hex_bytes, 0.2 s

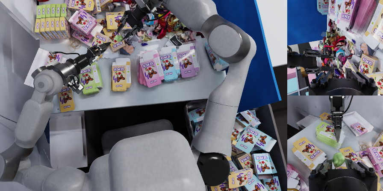R -99 991 435, -59 72 -37, -65 -16 74, 33. L -148 975 389, 65 41 64, -40 90 -17, 25. Camera 1145, 0 98 18, 100 0 0

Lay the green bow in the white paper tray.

82580F8147FE81C80CB5B7FF7FE8517FD7F3825BAA
